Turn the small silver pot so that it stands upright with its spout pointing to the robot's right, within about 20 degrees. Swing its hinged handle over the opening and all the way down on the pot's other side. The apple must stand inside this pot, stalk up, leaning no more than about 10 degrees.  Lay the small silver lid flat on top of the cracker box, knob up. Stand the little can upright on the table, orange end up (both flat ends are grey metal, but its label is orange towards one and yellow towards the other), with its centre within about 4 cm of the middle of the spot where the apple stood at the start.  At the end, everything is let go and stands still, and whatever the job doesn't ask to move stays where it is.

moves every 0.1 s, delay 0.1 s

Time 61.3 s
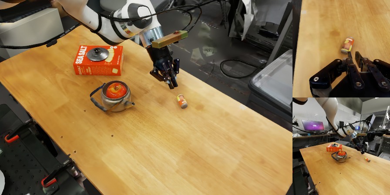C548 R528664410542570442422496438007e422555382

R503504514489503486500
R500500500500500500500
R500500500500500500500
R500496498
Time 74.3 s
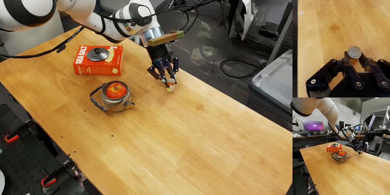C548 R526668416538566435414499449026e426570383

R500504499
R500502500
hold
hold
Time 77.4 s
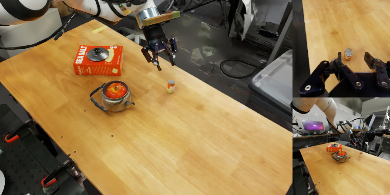C548 R522651424537565434412501452053e423565384

R500495496
R501500496
R501501496
R501501496
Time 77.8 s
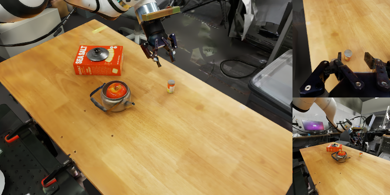C548 R521649425537566434412501452053e423564383

R501500496
R501500498
hold
hold
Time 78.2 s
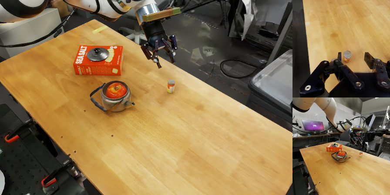C548 R521649424537565433413499451053e423564383

hold
hold
hold
hold
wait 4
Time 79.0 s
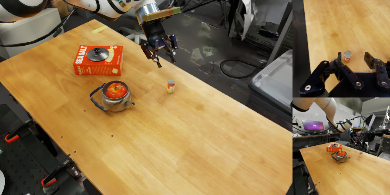C548 R522649424537565434413500451053e423563383

hold
hold
hold
hold
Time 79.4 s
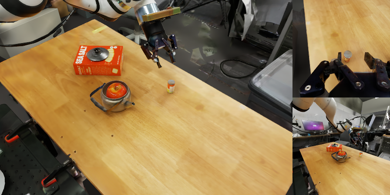C548 R522649424537565434413500451053e423563383

done
